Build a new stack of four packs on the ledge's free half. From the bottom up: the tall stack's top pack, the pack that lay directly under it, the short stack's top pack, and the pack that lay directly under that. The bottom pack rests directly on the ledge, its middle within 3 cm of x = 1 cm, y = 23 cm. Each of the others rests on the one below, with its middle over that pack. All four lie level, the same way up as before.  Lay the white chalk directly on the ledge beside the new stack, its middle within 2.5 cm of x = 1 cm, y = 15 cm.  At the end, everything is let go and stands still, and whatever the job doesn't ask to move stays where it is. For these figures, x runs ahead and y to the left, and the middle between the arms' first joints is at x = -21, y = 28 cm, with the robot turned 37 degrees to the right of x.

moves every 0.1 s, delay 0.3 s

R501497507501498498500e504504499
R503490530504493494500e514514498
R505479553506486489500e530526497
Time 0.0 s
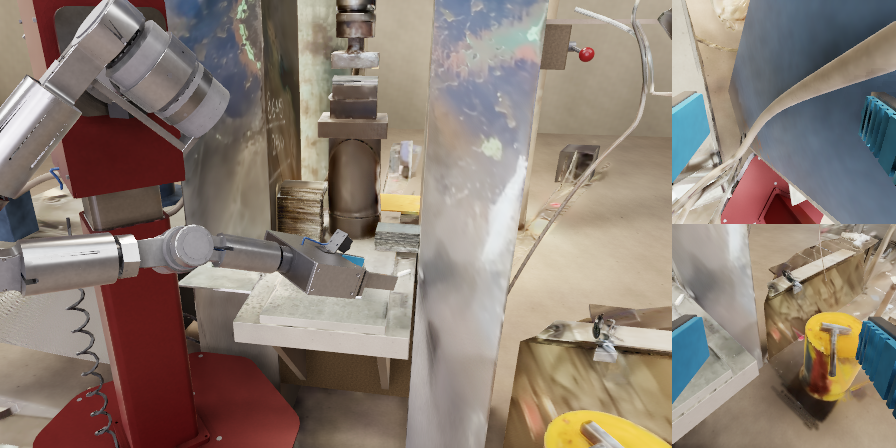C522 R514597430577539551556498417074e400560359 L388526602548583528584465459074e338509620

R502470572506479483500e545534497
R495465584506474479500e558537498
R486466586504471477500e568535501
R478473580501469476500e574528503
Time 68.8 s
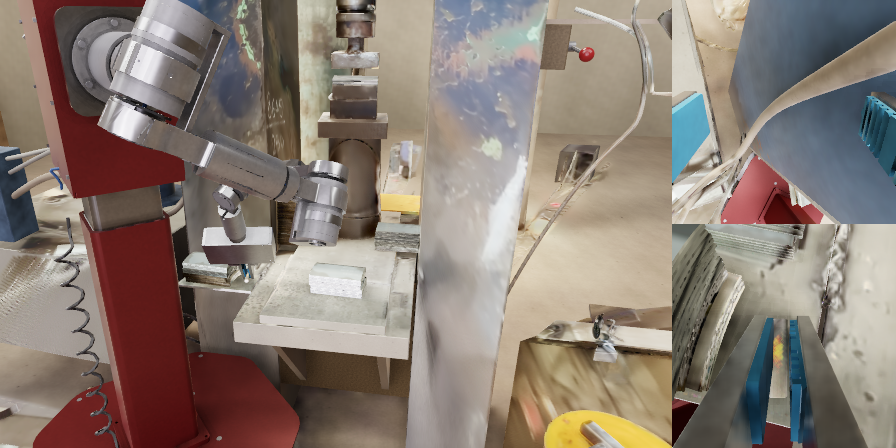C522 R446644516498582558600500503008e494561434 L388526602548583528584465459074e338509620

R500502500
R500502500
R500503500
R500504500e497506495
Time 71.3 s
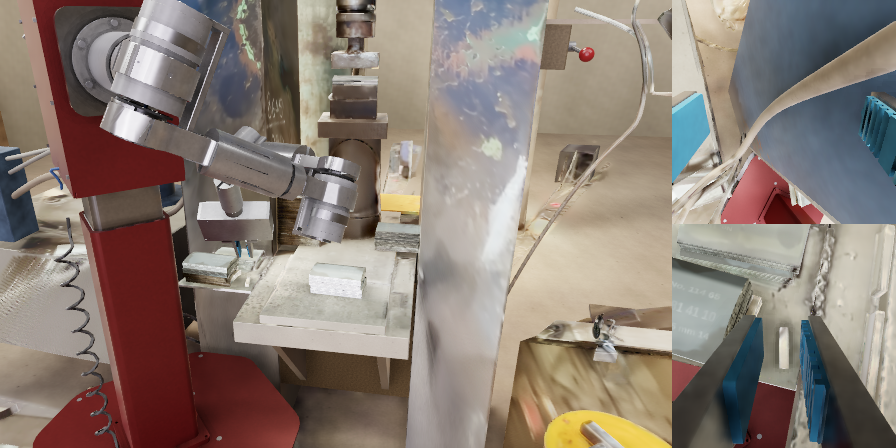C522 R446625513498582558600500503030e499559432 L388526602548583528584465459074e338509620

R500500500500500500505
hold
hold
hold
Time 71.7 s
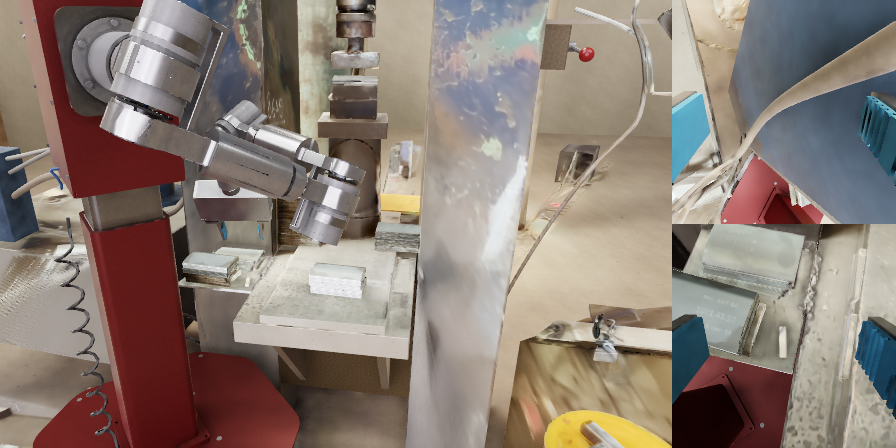C522 R446615510498582558600501502074e500559430 L388526602548583528584465459074e338509620

hold
hold
hold
hold
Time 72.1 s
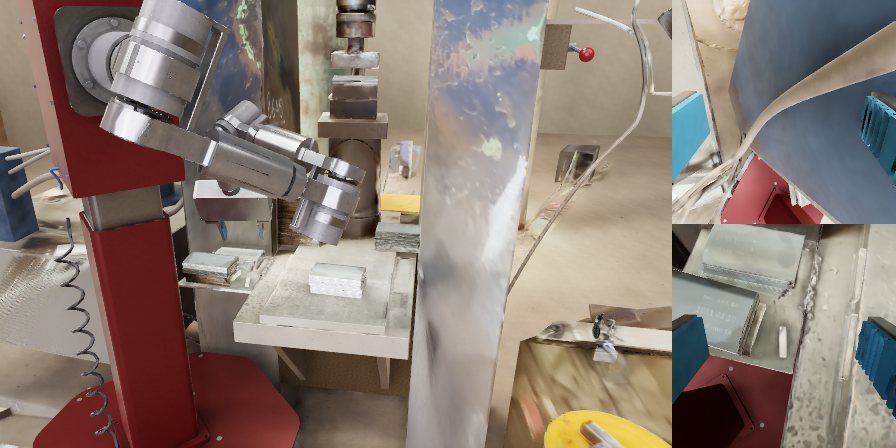C522 R446615509498582558600500502074e500559430 L388526602548583528584465459074e338509620

hold
hold
hold
hold
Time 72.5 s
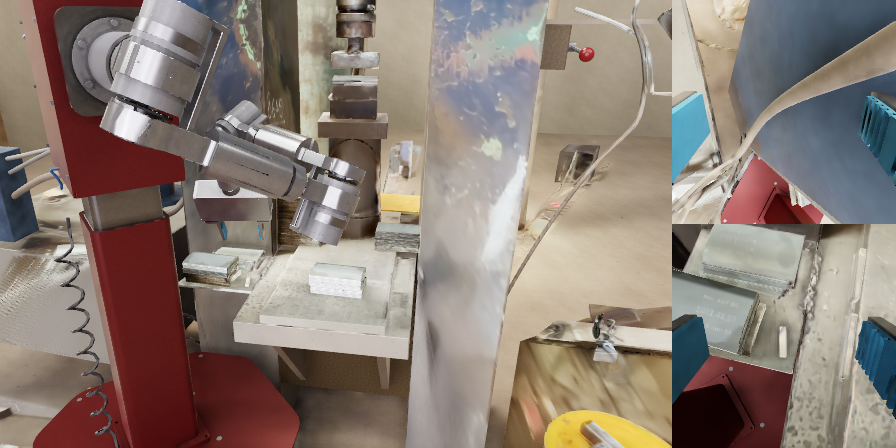C522 R446615509498582558600501502074e500559430 L388526602548583528584465459074e338509620

hold
hold
hold
hold
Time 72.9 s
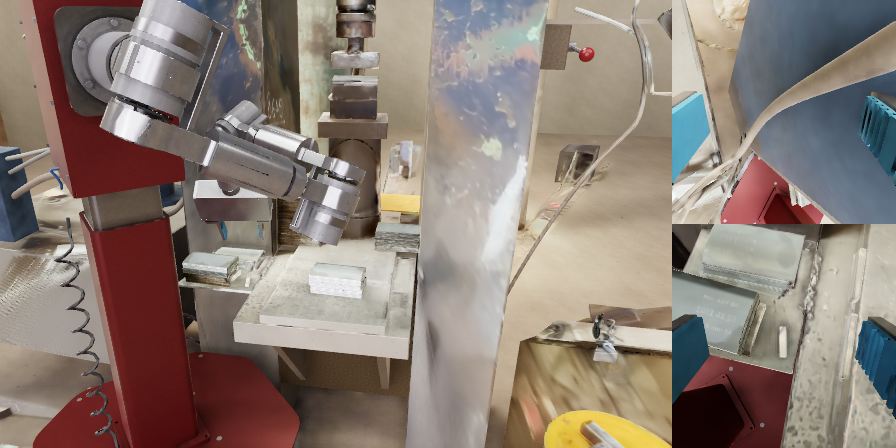C522 R446615509498582558600501502074e500559430 L388526602548583528584465459074e338509620

done
